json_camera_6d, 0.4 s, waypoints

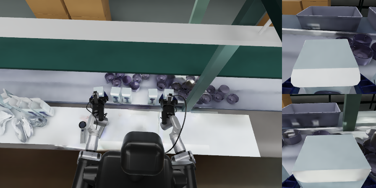R 221 6 1342, 6 -73 68, 100 6 -2, 82. L -342 -9 1335, -14 -73 68, 99 -11 8, 82. Camera 1304, 1 -47 -89
{"right": {"position": [0.221, 0.006, 1.342], "rotation": [0.027, -0.676, -0.737, 0.998, 0.065, -0.022], "gripper": 0.082}, "left": {"position": [-0.342, -0.009, 1.335], "rotation": [-0.020, -0.679, -0.734, 0.991, -0.113, 0.077], "gripper": 0.082}}

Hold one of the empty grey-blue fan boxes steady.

{"right": {"position": [0.221, 0.007, 1.343], "rotation": [0.030, -0.683, -0.730, 0.998, 0.065, -0.019], "gripper": 0.071}, "left": {"position": [-0.342, -0.010, 1.334], "rotation": [-0.029, -0.678, -0.735, 0.991, -0.113, 0.065], "gripper": 0.071}}
